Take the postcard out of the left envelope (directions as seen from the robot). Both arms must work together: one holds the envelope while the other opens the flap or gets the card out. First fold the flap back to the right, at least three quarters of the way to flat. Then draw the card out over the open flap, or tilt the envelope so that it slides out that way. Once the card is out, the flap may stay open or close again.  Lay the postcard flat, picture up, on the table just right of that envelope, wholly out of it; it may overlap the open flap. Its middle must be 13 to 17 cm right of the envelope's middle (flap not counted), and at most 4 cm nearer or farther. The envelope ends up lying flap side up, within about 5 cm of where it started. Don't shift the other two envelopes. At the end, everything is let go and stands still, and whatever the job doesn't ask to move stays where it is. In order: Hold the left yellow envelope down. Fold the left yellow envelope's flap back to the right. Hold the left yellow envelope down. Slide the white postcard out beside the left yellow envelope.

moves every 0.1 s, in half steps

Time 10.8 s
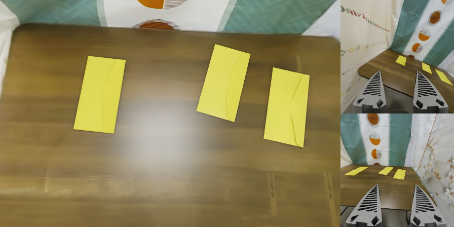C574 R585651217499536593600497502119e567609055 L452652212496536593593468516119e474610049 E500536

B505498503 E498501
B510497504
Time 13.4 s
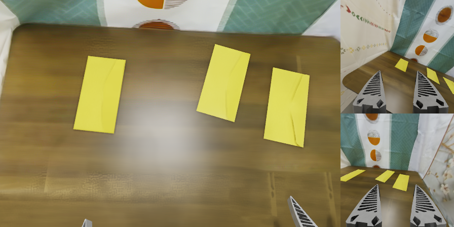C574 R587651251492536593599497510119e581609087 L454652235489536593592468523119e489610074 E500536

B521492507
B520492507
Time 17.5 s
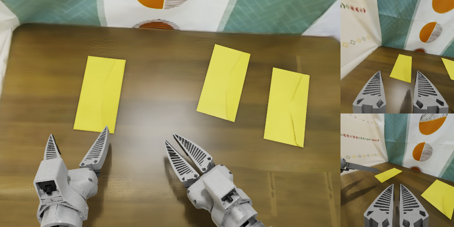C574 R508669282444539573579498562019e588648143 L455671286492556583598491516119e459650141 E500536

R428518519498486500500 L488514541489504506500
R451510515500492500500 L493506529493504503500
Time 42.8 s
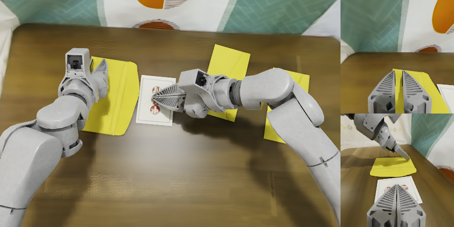C574 R498689315427566517522499597000e590634220 L458689340500569572600500500025e428612201 E500536

R506512499 L499510496
R506512499 L499510496
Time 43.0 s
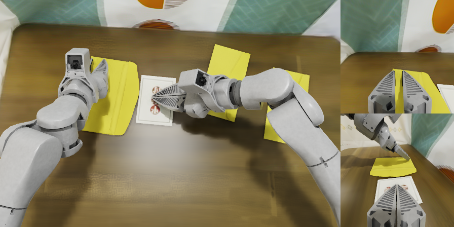C574 R498689315427566517522499597000e590634220 L458689340500569572600500500025e428612201 E500536

R504512499 L499510494
R504512499 L499510494
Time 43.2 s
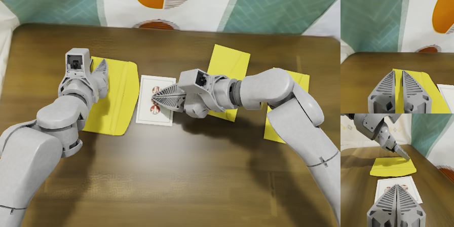C574 R498689315427566517522499597000e590634220 L458689340500569572600500500025e428612201 E500536

R506512499 L499510496
R506512499 L501510496
R504512499 L501510496
R504512499 L499510496
R506512499 L499510494
R506500499 L498500498
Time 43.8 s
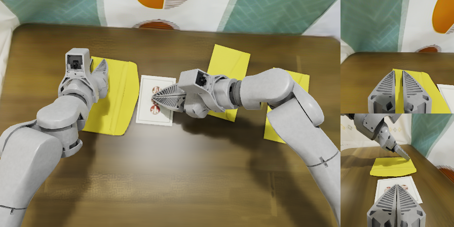C574 R499689315427566517523500597000e590634220 L458689340500569572600500500025e428612202 E500536

R504488499 L499490504
R510458498500500500540 L499464492498500500540
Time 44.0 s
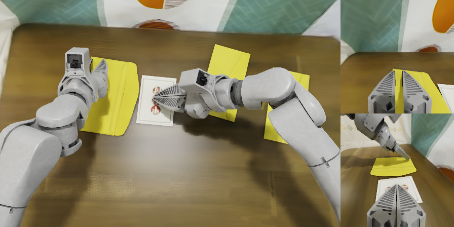C574 R499687314427567517523500597007e591634221 L458687340500570572600500500035e427611202 E500536

R516430499500500500540 L500440484500498500540
R527420496500500500540 L500428474500500500540
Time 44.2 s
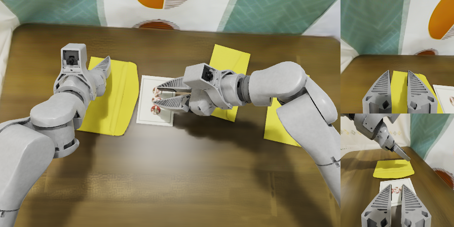C574 R501680314427567517523500597040e593633222 L458680338500569572600500500068e426611200 E500536

R533416493502500500540 L502432464498502500540
R535432493502500500540 L497444467500500500540
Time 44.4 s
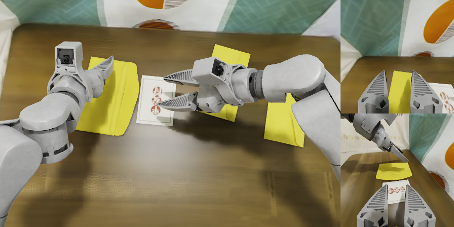C574 R505672313427566517523500597070e597632223 L458673335500569572600500500098e424610198 E500536

R531450495500500500540e545478513 L500460472500500500529
R517476497500500498540e533484511 L501484482498500500514
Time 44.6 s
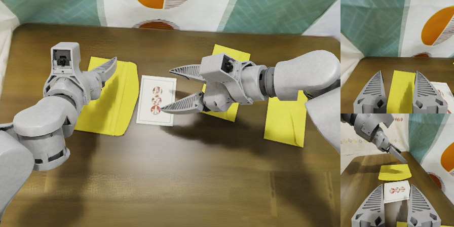C574 R507667312427566517523500597099e600630224 L458670332500569572600500500117e422610197 E500536

R512494504503502496528 L499496494498500500505
R500502500500500500513
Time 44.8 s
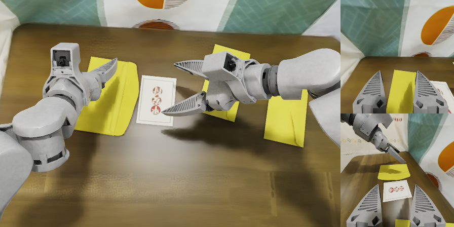C574 R508666313427566518523500597117e601630224 L458670332500570572600500500119e422610197 E500536

R498506500
R498506498
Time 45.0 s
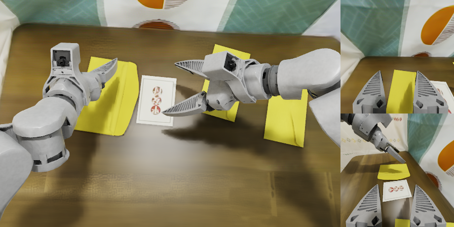C574 R508666313427566518523500597118e601630224 L458670332500570572600500500119e422610197 E500536

R497504495
R498502498
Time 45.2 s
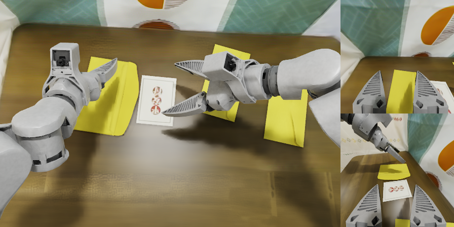C574 R508666313427566518523500597119e601630224 L458670332500570572600500500119e422610197 E500536

hold
hold
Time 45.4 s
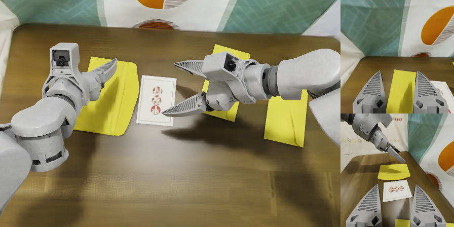C574 R508666313427566518523500597119e601630224 L458670332500570572600500500119e422610197 E500536

hold
hold
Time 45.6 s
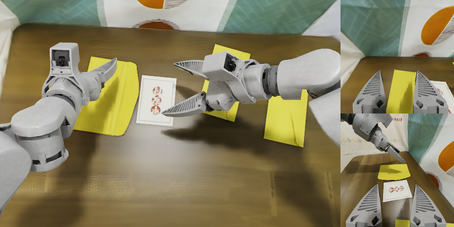C574 R508666313427566517523500597119e601630224 L458669332500570572600500500119e422610197 E500536

hold
hold
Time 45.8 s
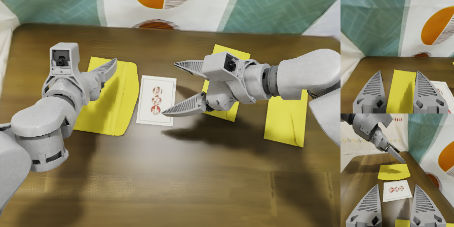C574 R508666313427566517523500597119e601630224 L458669332500570572600500500119e422610197 E500536

hold
hold
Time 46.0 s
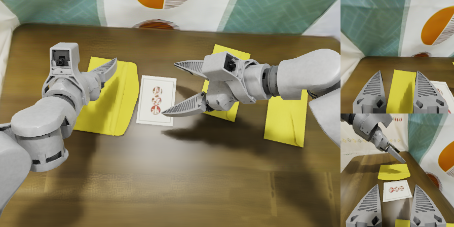C574 R508666313427566517523500597119e601630224 L458669332500570572600500500119e422610197 E500536

hold
hold
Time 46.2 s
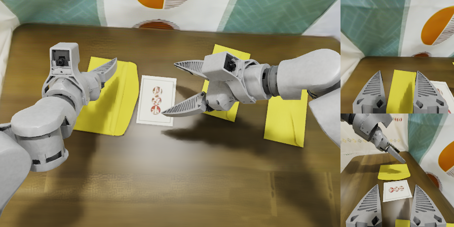C574 R508666313427566517523500597119e601630224 L458669332500570572600500500119e422610197 E500536

done
